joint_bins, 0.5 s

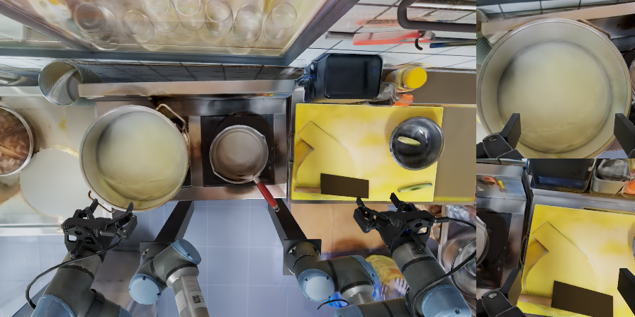R joints -81 -57 -112 -72 88 2, 384 -388 427, 49 4 -87, 10 -99 1, 88. L joints -52 -52 -114 -83 70 41, 371 315 414, 48 -6 -87, -13 -99 0, 88. Camera 594 3 1173, -14 -3 -99, 0 -100 3

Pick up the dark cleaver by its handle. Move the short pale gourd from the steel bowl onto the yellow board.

69 83 134 139 160 21 220 43 124 103 163 142 103 226
